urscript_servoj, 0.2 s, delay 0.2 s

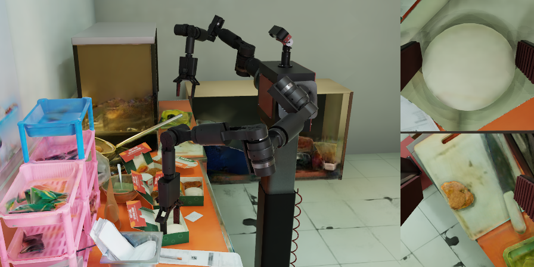R joints 4 1 26 -116 114 91 1, 374 -354 291, 12 18 -98, 83 -56 0, 84. L joints 42 28 -36 -86 -84 76 -10, 489 520 22, 0 0 -100, -51 -86 -1, 85. Camera 508 1778 859, -10 -93 -34, -99 10 0
servoj([0.0729, 0.0213, 0.4479, -2.0182, 1.9813, 1.5824, 0.0234]) # right
rq_move(6) # right
servoj([0.7250, 0.4906, -0.6307, -1.5067, -1.4701, 1.3232, -0.1673]) # left
rq_move(1) # left

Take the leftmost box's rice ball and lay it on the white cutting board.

rq_move(0) # right
servoj([0.7279, 0.4960, -0.6258, -1.5058, -1.4615, 1.3167, -0.1731]) # left
rq_move(0) # left
